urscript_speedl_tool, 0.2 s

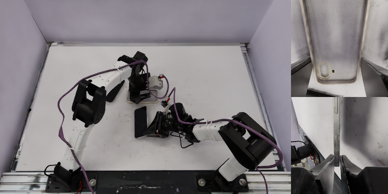R 1 899 353, -81 54 22, 56 83 1, 8. L -42 926 562, 33 94 -1, 2 -2 -100, 75. Camera 944, -1 86 51, 100 1 0

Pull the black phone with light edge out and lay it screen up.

speedl(in_tool([0.000, 0.000, 0.000, 0.00, 0.00, 0.00]), a=5) # right
rq_move(117) # right
speedl(in_tool([0.000, 0.000, 0.000, 0.00, 0.00, 0.00]), a=5) # left
rq_move(0) # left
